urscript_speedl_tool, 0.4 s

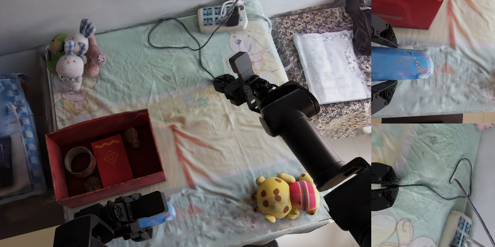R 101 1002 521, -44 68 59, 80 0 60, 3. L -104 954 87, 31 94 11, 28 2 -96, 60. Camera 1014, 0 94 35, 100 0 0

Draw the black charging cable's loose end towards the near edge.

speedl(in_tool([-0.018, -0.074, -0.093, 0.02, -0.07, 0.00]), a=5) # right
rq_move(255) # right
speedl(in_tool([0.000, 0.000, 0.000, 0.00, 0.00, 0.00]), a=5) # left
rq_move(152) # left
